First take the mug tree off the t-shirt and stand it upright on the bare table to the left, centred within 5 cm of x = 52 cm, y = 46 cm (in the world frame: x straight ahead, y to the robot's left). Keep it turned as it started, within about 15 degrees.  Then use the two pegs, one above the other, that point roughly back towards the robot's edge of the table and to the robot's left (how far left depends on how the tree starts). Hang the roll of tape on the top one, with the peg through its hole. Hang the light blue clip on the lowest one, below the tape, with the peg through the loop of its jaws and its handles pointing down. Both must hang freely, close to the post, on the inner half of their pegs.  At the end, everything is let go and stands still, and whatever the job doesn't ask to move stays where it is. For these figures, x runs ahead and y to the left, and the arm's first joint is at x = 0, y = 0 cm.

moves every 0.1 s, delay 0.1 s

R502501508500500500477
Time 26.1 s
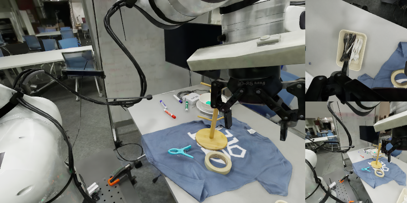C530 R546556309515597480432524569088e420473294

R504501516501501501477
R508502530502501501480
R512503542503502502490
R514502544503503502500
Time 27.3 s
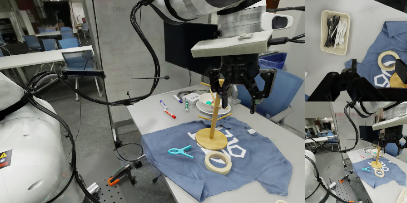C530 R552559338511598485433519572065e435470302

R515500540502503503500
R514501542502504503500
R515500547503504503500
R512500539502503503500
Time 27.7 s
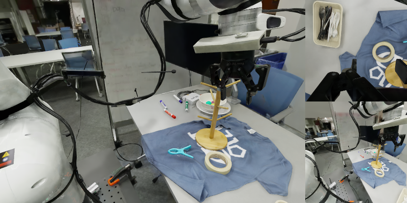C530 R556560349510599488434516573065e442470307

R513500540502503504500
R513500541502504504500
R514500546502504504500
R511500538501504504500
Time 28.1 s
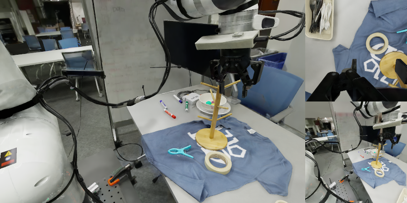C530 R559561361509599490435513574065e448471312

R512500540501504504500
R512500542502504504500
R514500547502504504500
R511499538502503504500
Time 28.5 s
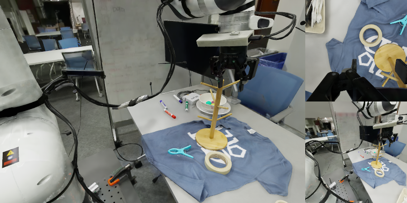C530 R562562372508599492436511576065e455472317

R512500540502503504500
R513500542502504504500
R514500547502504504500
R511500539501503504500
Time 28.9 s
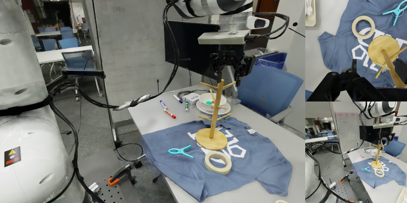C530 R565562383506600494437508577065e461475323

R512501541502503504500
R513501543502504504500
R514500547502504504500
R512499540502503504500
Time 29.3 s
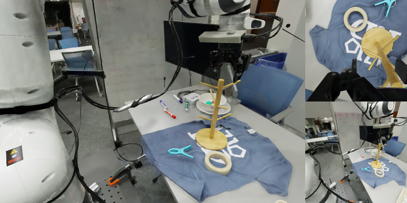C530 R568563395504600496438505578065e468479328

R511500538502503504500
R510500533501503504500
R510499530501503503500
R508498527501503503500
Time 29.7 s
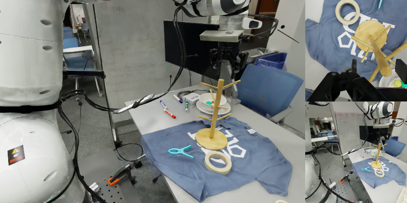C530 R571564405503600498439503579065e474483334

R507498524501503503500
R505497519501503503500
R504497516501502503500
R503497514501502503500
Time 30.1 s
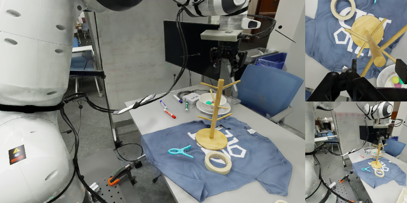C530 R573565411502600499439502580065e477487337

R503497514501502502500
R503497514501502502500
R502498514500502502500
R501498511500502503500
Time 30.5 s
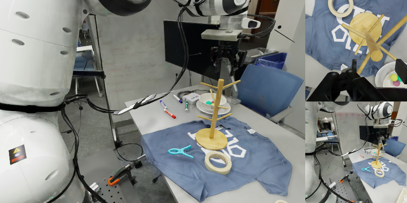C530 R574565414502600500440501580065e479488339

R500498508500502503500
R500497505500502502500
R500497504
R499496503
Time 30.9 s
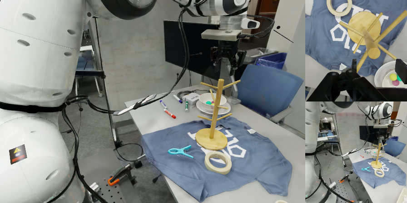C530 R575565415501600500440501580065e480490340

R499496503
R499497503
R500499503
hold
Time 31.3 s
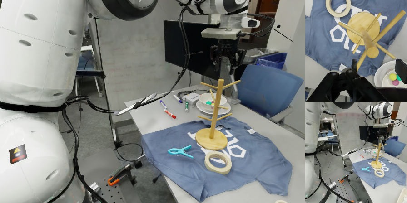C530 R575564416500600500441500581065e480490340

hold
hold
hold
hold
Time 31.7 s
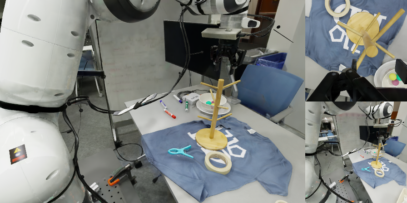C530 R575564416500600500441500581065e481491341

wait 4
R496505495
R493510490
R493519490
R494523491
R496523492
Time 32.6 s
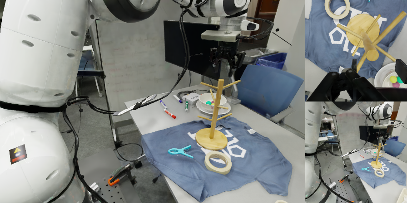C530 R574566416499600499441500581065e481491341

R497520493
R498516493
R498510493
R499508494
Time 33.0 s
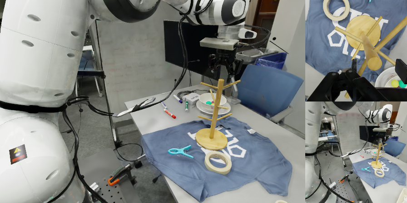C530 R573573415498600498441500581065e481491341

R499507494
R499508495
R499509495
R500509495
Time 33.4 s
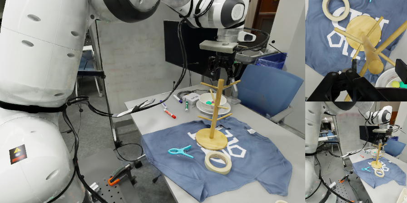C530 R573576415498600499441500581065e481491341

R500506495
R500504495
R501502495
R501501496
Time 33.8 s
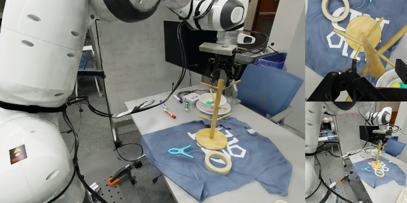C530 R573577415498600499441500581065e481491341

R501501496
R500501496
R499500495
R498499495
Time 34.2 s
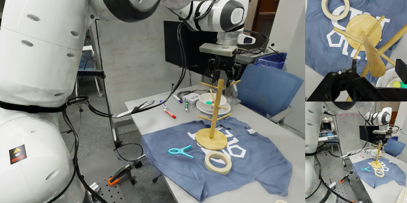C530 R573578414499600499441500581065e481491341

R498498496
R498498498
hold
hold
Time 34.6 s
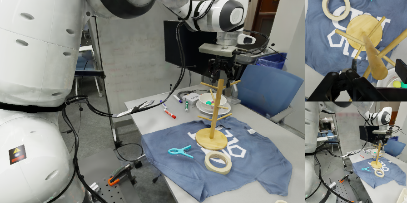C530 R573577413500600500442500581065e480489340

hold
R501501501
R502501502
R502501502
R502501502
R502501502
R502501502
R502501502500500500460
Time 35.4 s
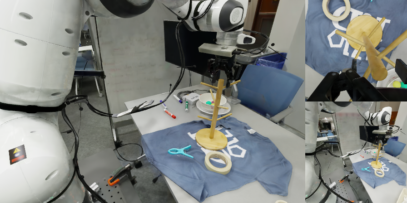C530 R572577413500600500441500581065e479489339

R502501502500500500460
R502501502500500500460
R502501502500500500460
R502501502500500500460
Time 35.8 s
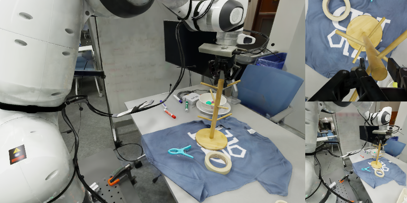C530 R572577413500600500441500581037e479489339

R502500502500500500468
R501500501500500500476
R501500501500500500476
R501500500500500500476
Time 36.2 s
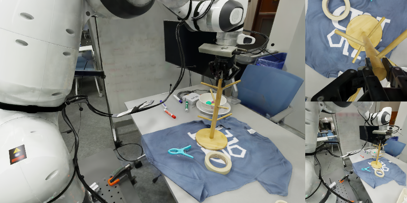C530 R573578414500600500441500581024e479489340

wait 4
R500493499
R500486499
R500472499
R499459499
R497456499
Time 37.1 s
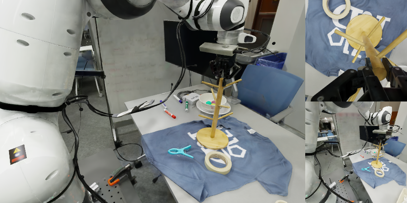C530 R574575414500600500441500581024e480490340

R496459498
R494470497
R493480496
R492486495
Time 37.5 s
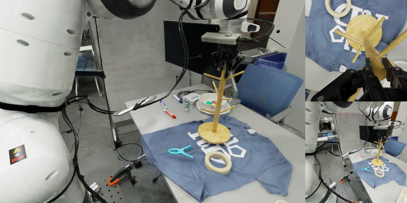C530 R575567415501600500441500581024e480490340

R492489495
R493489496
R494491497
R496494498
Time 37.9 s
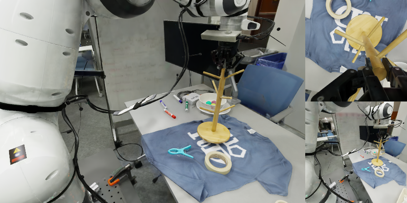C530 R574565414500600500441500581024e479489339

R497498499
R499502499
R499504499
R499504499
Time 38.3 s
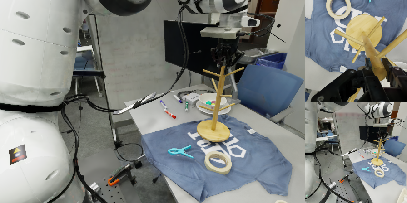C530 R573563414500600500441500581024e479488339

R500503499
hold
hold
hold
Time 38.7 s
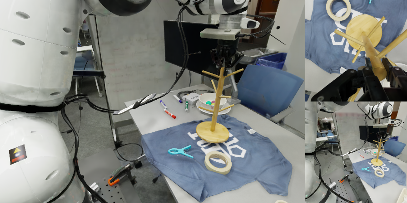C530 R572564413499600499441500581024e478488339

R502499501
R502499501
R502499501
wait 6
R494501504
R487501508
R475501517
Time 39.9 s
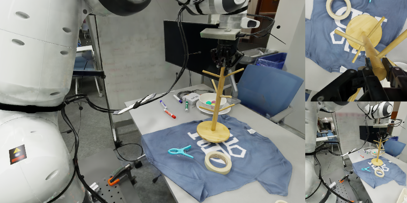C530 R573564414500600500441500581024e478488339

R464500524
R464500523
R461500524
R461500523
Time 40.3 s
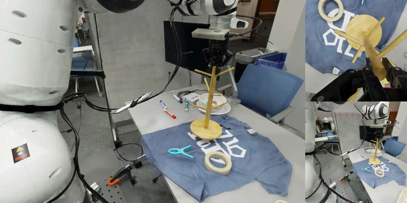C530 R565564420499600500440499580024e475487340

R461500522
R459500524
R459500524
R460501524
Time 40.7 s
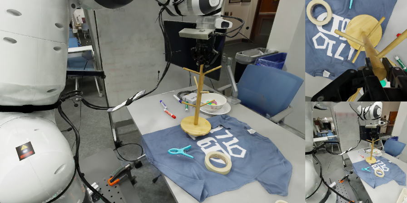C530 R553565428499600501440499580024e471485340

R460501524
R460501524
R462501523
R462500523
